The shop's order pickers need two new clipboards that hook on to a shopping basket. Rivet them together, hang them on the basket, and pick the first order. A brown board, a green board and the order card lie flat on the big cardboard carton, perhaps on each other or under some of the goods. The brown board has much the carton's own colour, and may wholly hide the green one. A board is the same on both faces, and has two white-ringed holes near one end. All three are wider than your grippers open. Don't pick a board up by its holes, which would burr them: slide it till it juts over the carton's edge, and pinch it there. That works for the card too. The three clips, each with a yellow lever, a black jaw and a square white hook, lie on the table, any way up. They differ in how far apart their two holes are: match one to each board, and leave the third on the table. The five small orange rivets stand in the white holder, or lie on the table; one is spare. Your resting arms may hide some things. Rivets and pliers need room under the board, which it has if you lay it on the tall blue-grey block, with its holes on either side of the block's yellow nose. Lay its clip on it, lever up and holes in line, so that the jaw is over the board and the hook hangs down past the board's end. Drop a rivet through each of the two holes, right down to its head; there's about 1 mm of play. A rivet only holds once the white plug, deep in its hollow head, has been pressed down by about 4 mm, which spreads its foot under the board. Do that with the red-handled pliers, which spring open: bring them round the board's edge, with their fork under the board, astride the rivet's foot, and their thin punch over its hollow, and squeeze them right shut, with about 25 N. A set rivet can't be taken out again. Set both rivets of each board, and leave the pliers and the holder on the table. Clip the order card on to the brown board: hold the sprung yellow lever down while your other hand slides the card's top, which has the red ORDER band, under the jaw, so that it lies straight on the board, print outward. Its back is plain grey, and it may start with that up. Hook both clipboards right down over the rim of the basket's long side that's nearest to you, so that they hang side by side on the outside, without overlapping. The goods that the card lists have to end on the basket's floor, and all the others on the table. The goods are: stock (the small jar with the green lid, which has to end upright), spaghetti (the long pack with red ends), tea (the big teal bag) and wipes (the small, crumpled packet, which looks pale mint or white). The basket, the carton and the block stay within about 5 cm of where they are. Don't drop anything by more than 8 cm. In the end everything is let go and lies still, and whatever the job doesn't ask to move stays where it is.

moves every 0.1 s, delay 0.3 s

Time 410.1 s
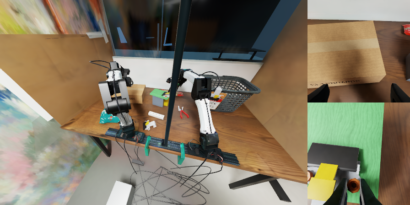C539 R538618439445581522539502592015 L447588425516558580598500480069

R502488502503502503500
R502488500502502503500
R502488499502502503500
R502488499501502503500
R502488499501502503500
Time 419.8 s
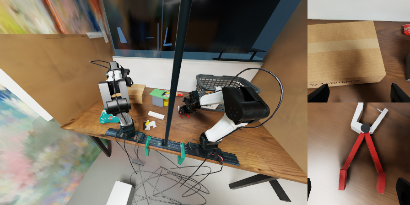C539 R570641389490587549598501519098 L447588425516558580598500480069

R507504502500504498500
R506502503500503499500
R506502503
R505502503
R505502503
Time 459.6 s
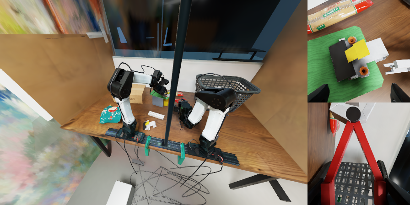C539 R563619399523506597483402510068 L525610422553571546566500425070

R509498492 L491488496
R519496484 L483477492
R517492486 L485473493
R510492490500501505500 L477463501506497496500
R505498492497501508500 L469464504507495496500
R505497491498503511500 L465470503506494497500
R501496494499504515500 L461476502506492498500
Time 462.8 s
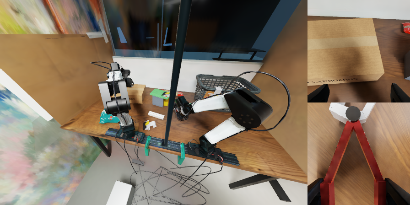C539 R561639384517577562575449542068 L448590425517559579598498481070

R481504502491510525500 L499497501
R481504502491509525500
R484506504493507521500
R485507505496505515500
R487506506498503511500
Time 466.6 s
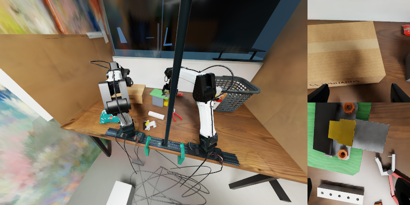C539 R534613419494596527594514468096 L447588425516558580598500480070

R490498506501504501500
R492501502500502499500
R492504501
R492506500499500498500
R493505500499499498500
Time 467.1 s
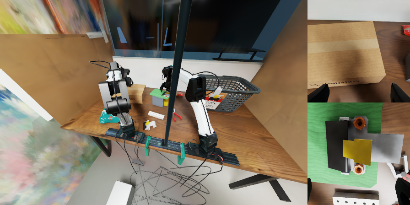C539 R531614425495597524588516456096 L447588425516558580598500480070

R493506501499499498500
R493505500499499498500
R494501500
R494498500
R494496500
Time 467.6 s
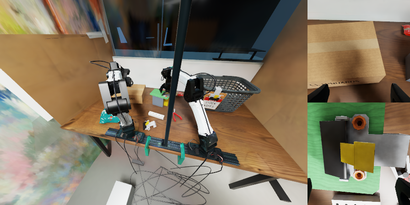C539 R531618426496598521588513454096 L447588425516558580598500480070

R494495499
R494495499
R494495499
R495496500
R497499500
hold
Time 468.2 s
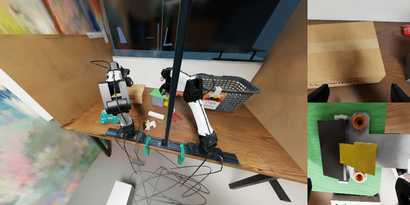C539 R530619426497598521588513455096 L447588425516558580598500480070

hold
hold
hold
hold
hold
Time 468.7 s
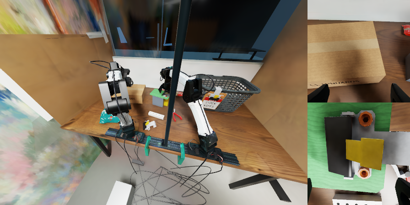C539 R529618426497598521589513455096 L447588425516558580598500480070

R500505500499501500500
R501510501498501499500
R501513501497501499500
R501510502
R501506502
R501503503500501500500
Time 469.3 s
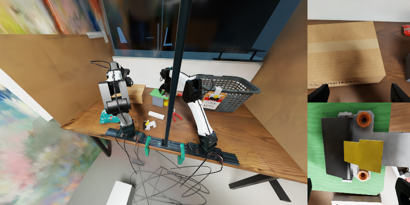C539 R529620426498598520588511455096 L447588425516558580598500480070

R501505503
R501505503
R502505503499501500500
R502506502
R502505502
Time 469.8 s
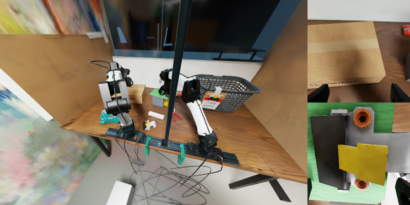C539 R529623426499598518588509454096 L447588425516558580598500480070

R502501501
R502501501
R502501501
R502501501
R502501501
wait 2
R500501500500500501470
R500501500500500501470
R501501498499500500485
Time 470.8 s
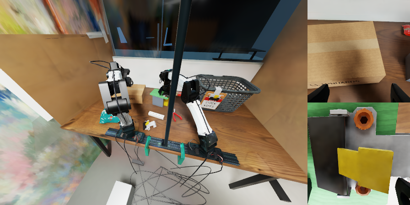C539 R529625426500598517588509454096 L447588425516558580598500480070

R502502497498500499491
R502502497498500499491
R501502498499500500491
R501502499
R501502498
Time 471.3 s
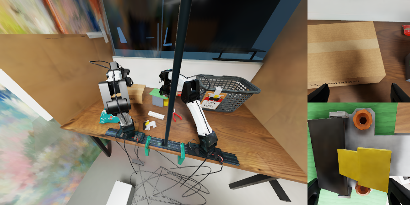C539 R529624427498598519588510454075 L447588425516558580598500480070

R501502498
R501502499
R501502499
R501502499
R501502499
R501501499
R501487499502500501490
R501472499505500503490
R508459492508498502490
R515446485512497500490
R522443480513494498490
R526444482516493496490
R531449482516492493490
R524459490513493494490
R524462490513493493490
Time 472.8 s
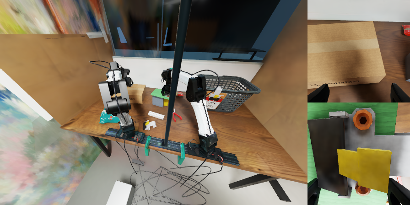C539 R534618419500598519589508456075 L447588425516558580598500480070

R526463487513492492490
R531460480513492491490
R524459490514494494490
R525459491515493493490
R527463488514493492490
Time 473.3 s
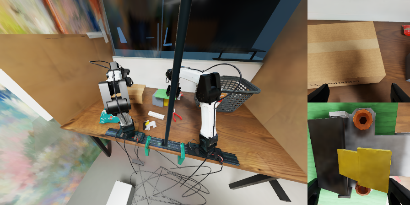C539 R544612408507597523594502465075 L447588425516558580598500480070

R532463480513492490490
R525464489513494493490
R525463490514493492490
R528466487514492490490
R533466481514490488490
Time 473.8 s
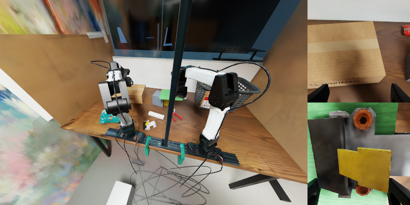C539 R554606399513594530596495473075 L447588425516558580598500480070

R526467489513492490490
R527467490514492489490
R530470487513491487490
R533470483513490486490
R535466483515489485490
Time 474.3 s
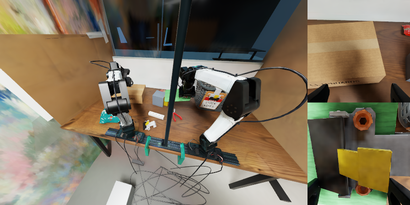C539 R563600390519590539598487483075 L447588425516558580598500480070

R536466482515488484490
R533470484513489485490
R533470485513488484490
R535471485513487482490
R530474487512489484490
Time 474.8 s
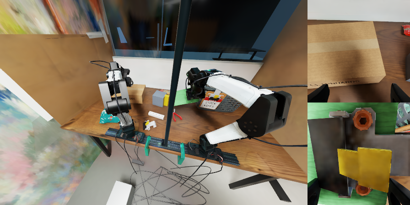C539 R576596381526583550596474494075 L447588425516558580598500480070

R531473488512487482490
R534475489512486481490
R525478492509488484490
R523478492509485483490
R526478494511482482490
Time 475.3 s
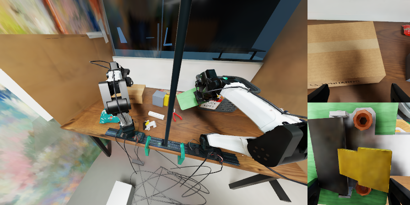C539 R589591374533571562590457501075 L447588425516558580598500480070

R533480491511481480490
R530477492510477478490
R513479499508477482490
R511481504507475482490
R515479504510475482490
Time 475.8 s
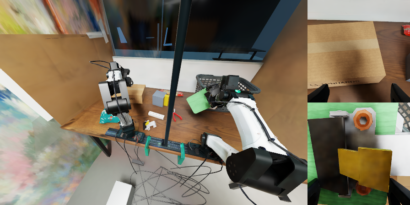C539 R607588367542557571580439502075 L447588425516558580598500480070

R518477503510478483490
R516480505509476483490
R518480507510476482490
R521480506510477481490
R522481506510477481490
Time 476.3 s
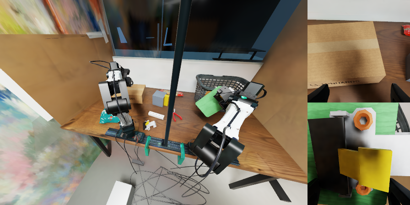C539 R621587364540546579567426509075 L447588425516558580598500480070

R523480506510478480490
R523481506510479481490
R524482507509480481490
R526479508510481480490
R529475509510482479490
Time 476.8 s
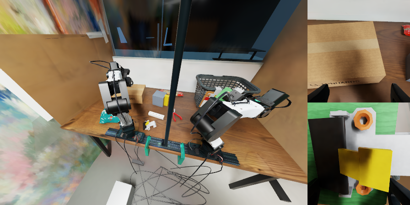C539 R637588364532534588552416514075 L447588425516558580598500480070

R531472510511483478490
R533471511511483477490
R534475511510484479490
R535477512509484480490
R535477512509484480490
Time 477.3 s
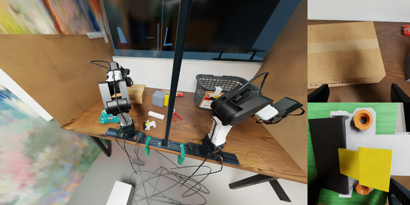C539 R653592366521522595535407514075 L447588425516558580598500480070

R534477510509485480490
R522476507508488484490
R516477509506490487490
R513477513505491488490
R515478515505492489490
